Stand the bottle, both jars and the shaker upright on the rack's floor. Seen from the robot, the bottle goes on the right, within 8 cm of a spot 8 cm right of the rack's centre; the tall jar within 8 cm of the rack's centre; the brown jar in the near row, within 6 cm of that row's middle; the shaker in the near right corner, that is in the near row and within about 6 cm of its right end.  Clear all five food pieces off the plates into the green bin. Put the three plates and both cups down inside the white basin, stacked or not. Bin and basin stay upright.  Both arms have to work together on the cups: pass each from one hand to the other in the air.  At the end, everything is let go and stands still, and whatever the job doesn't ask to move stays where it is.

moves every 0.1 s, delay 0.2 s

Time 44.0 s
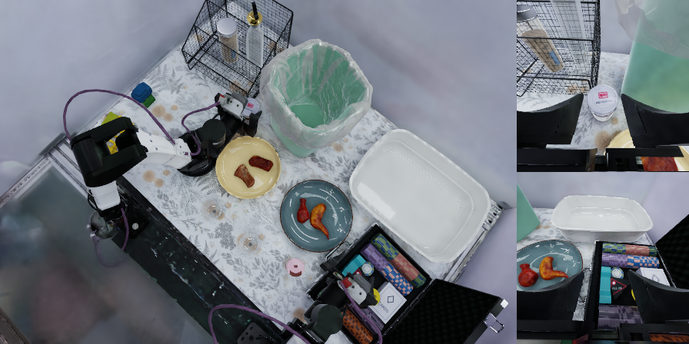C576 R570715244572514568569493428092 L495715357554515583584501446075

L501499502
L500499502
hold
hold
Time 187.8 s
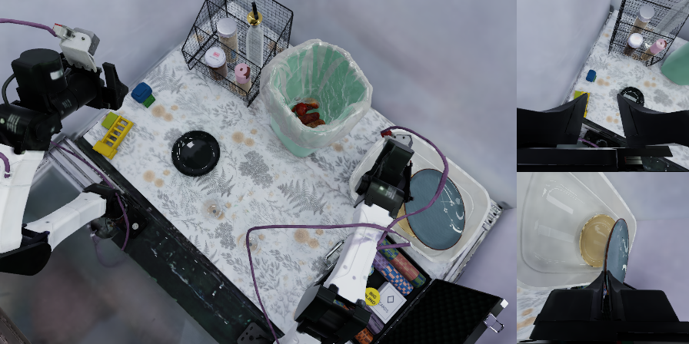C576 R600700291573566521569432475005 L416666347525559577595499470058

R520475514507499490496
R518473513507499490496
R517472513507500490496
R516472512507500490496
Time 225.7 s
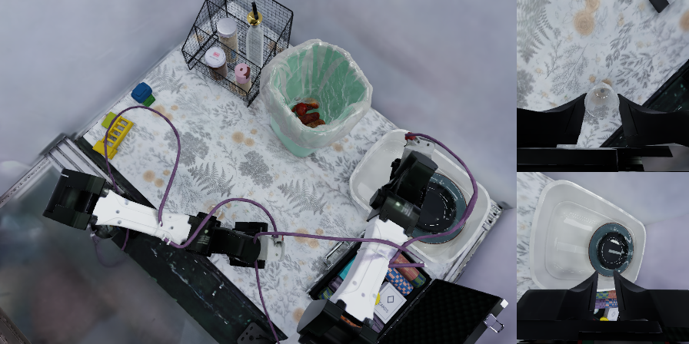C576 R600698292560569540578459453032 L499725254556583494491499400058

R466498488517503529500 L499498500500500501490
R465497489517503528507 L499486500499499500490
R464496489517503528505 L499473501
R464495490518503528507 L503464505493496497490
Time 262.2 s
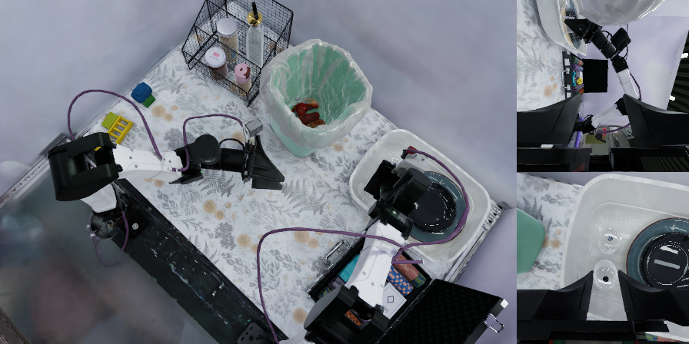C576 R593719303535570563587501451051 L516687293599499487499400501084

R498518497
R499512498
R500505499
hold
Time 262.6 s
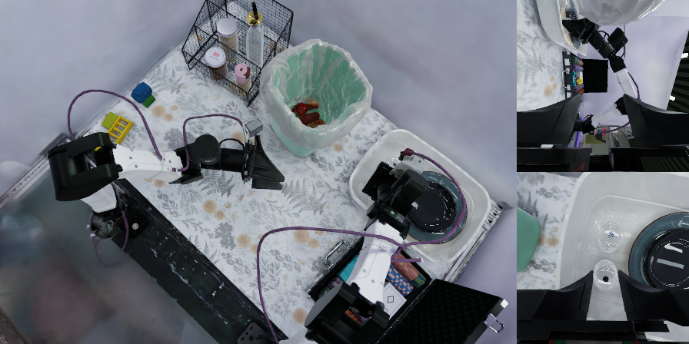C576 R592723302534571562587501451051 L516687293599499487499400501084

hold
hold
hold
hold
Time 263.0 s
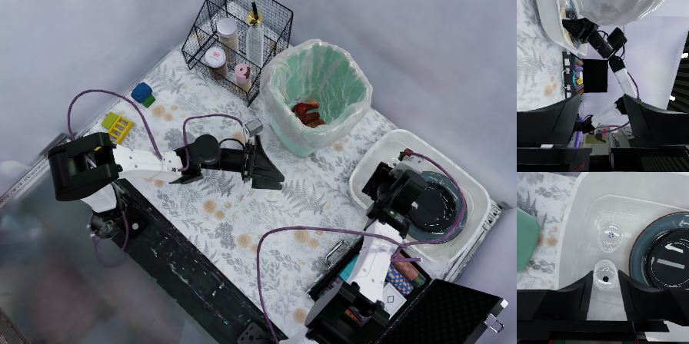C576 R592723302534571562587501451051 L516687293599499487499400501084

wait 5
R499501499499500500514
R499501499499500500512
R499501499499500500511
hold
hold
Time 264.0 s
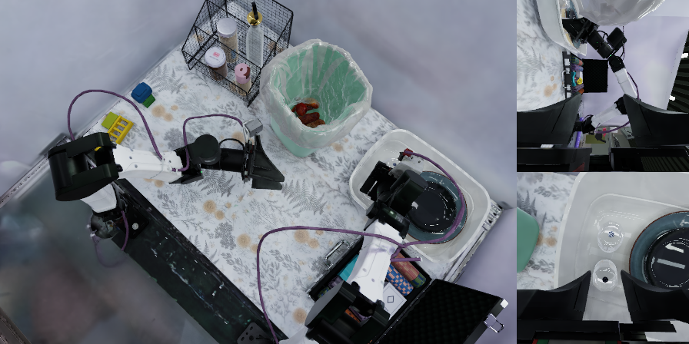C576 R592724302534571562587501451062 L516687293599499487499400501084

hold
R500490498
R499481497
R497466494
R496448492
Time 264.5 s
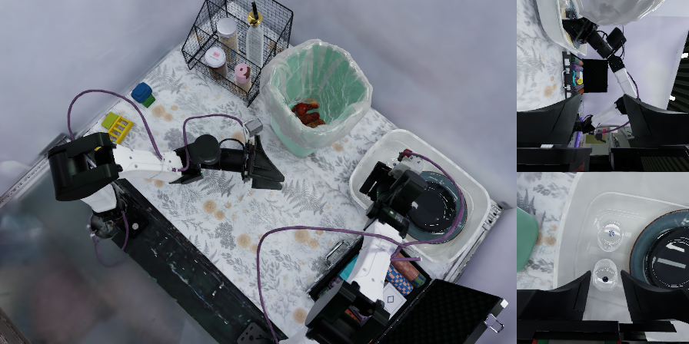C576 R592725302533572560587501451062 L516687293599499487499400501084

R493426486504500497500
R496426491506500496500
R495416485507500495500
R498436489506500495500
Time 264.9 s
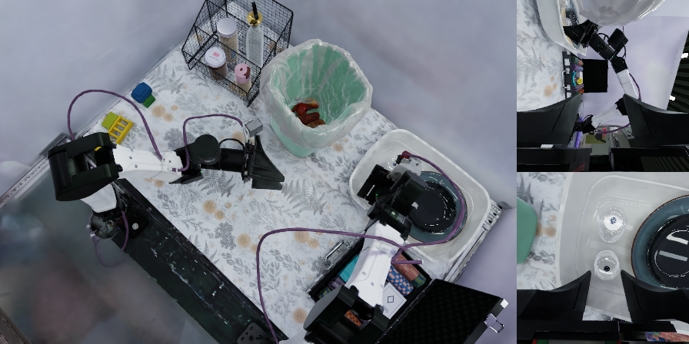C576 R589718297531576557587501451062 L516687293599499487499400501084

R499458491503500497500
R501471496503499498500
R501478500503499498500
R503477501504499497500
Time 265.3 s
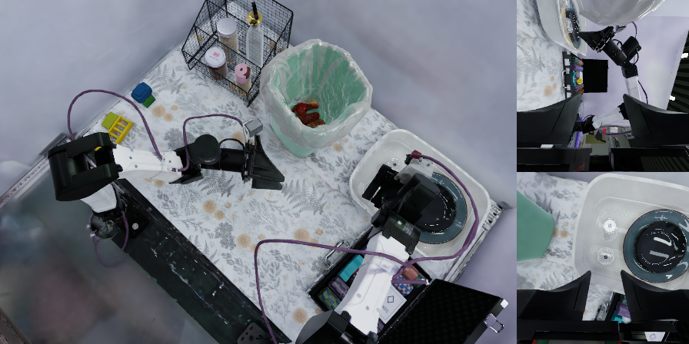C576 R588708294533574559587501450062 L516687293599499487499400501084

R504476503504499497500
R504477503504499497500
R503479503504499497500
R501486501503499498500
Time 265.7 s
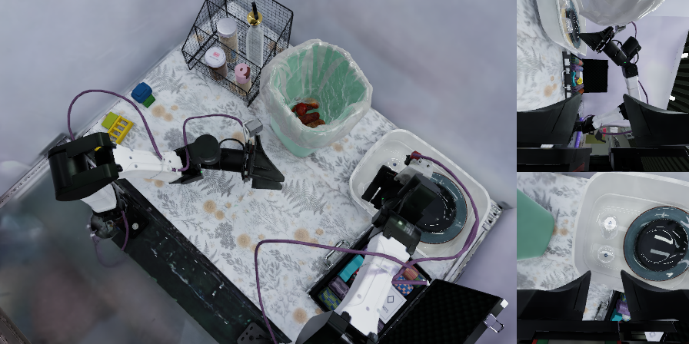C576 R588706294533574559587501450062 L516687293599499487499400501084

R499494500
hold
R500504500
R500504500
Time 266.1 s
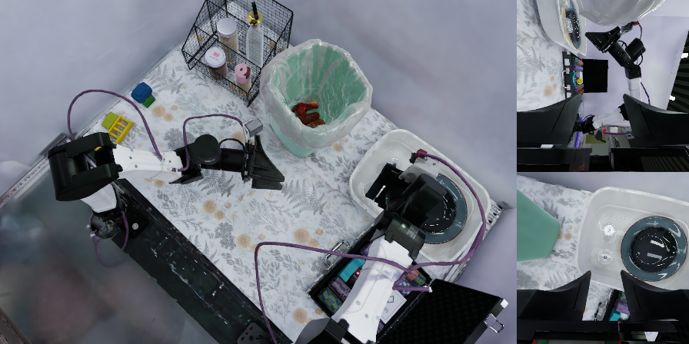C576 R588701295534571562587501451062 L516687293599499487499400501084

R500504500
R500504500
R500504500
R500504500
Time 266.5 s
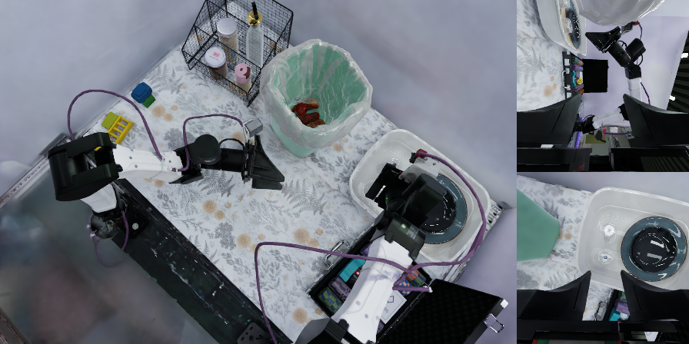C576 R588701295534571562587501451062 L516687293599499487499400501084

R500504500
R500504500
R500504500
R500504500
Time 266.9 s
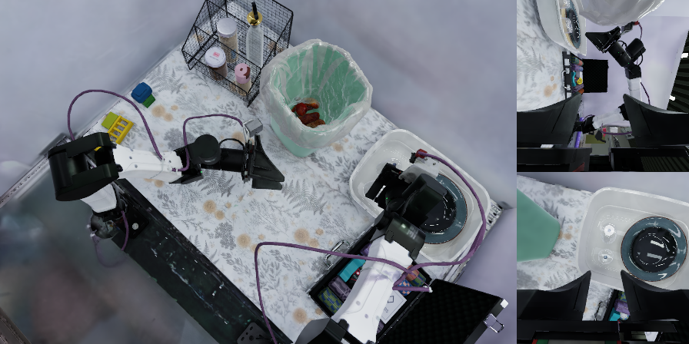C576 R588701295534571562587501451062 L516687293599499487499400501084

R500504500
R500504500
R500503500
R500503500
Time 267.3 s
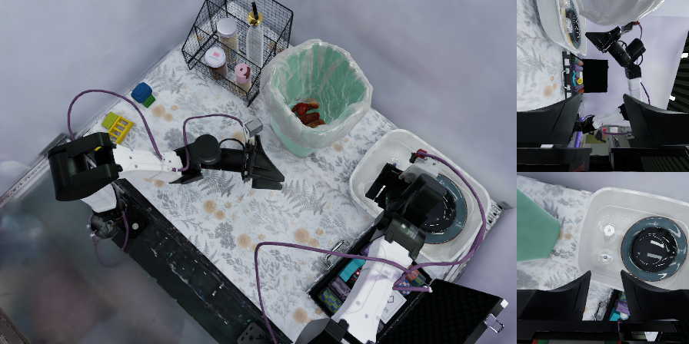C576 R588701295534571562587501451062 L516687293599499487499400501084

R500503500
R500503500
R500503500
R500503500
R500503500
done
